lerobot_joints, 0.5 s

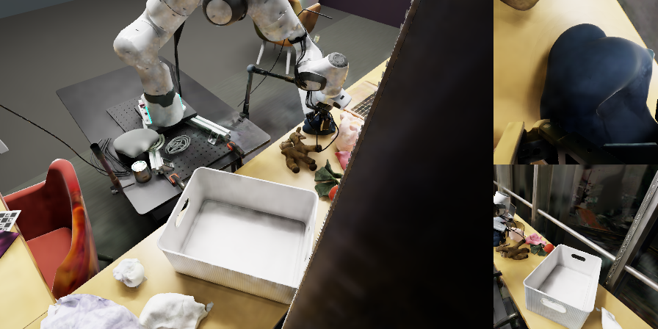R joints 36 47 15 -101 5 148 -15, 393 531 37, -17 18 -97, -82 52 24, 88. Camera 964 -311 827, -53 41 -74, 61 79 0
{"j1.pos": 35.9, "j2.pos": 47.5, "j3.pos": 15.2, "j4.pos": -100.5, "j5.pos": 4.8, "j6.pos": 147.7, "j7.pos": -14.6, "grip.pos": 100}

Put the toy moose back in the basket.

{"j1.pos": 35.8, "j2.pos": 42.4, "j3.pos": 15.4, "j4.pos": -102.8, "j5.pos": 4.9, "j6.pos": 145.1, "j7.pos": -13.7, "grip.pos": 100}
